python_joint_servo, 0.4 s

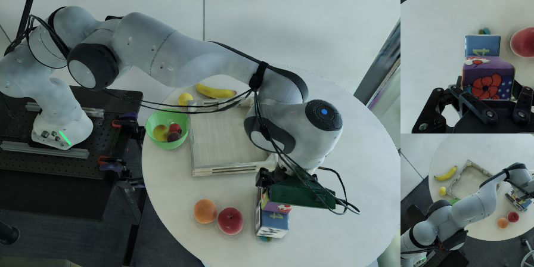R joints -14 53 -8 -55 8 107 -109, 737 -248 132, 0 0 -100, -100 2 0, 84. Camera 558 -606 872, -7 58 -81, 99 11 0
arm.servo_j([-0.247, 0.928, -0.146, -0.959, 0.140, 1.872, -1.902])
arm.gripper.move(0.084)

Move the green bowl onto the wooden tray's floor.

arm.servo_j([-0.248, 0.896, -0.150, -0.913, 0.137, 1.795, -1.889])
arm.gripper.move(0.088)
